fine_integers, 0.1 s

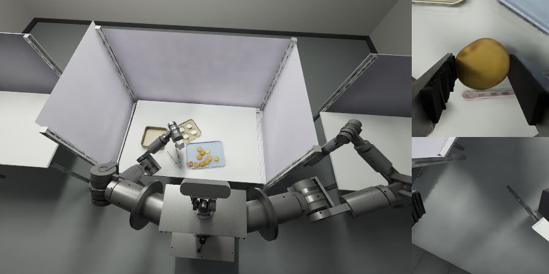R 291 -608 371, 1 0 -100, 64 -77 1, 96. L 456 246 90, 0 0 -100, -78 -63 0, 41. Camera -146 -4 1428, 46 2 -89, 7 -100 1
29148,-60831,37082,29452,10705,191,9600,45596,24608,9002,28320,-13583,-30,4133

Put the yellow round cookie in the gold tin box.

29148,-60831,37082,29452,10705,191,9600,48188,30325,9191,28499,-13206,-35,3919
